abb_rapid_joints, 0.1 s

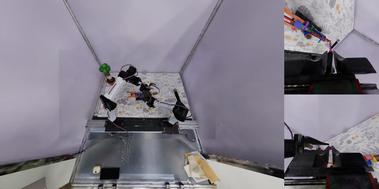R joints 57 89 55 39 56 34, 347 -9 282, 100 1 6, 5 -79 -61, 12. L joints -33 108 123 -72 5 -92, 358 20 285, 41 -36 -84, 73 -43 54, 22. Camera -175 -4 972, 50 0 -87, 1 -100 0
T_ROB_R: MoveAbsJ [56.7,89.1,54.8,39.1,56.1,33.7], vmax, fine, tool0;
T_ROB_R: g_MoveTo 11.8;
T_ROB_L: MoveAbsJ [-32.9,108.3,122.7,-72.1,4.7,-92.3], vmax, fine, tool0;
T_ROB_L: g_MoveTo 21.7;

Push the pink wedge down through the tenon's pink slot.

T_ROB_R: MoveAbsJ [56.8,89.9,54.5,39.5,57.1,32.8], vmax, fine, tool0;
T_ROB_R: g_MoveTo 0.0;
T_ROB_L: MoveAbsJ [-31.8,108.4,126.7,-75.0,4.7,-92.8], vmax, fine, tool0;
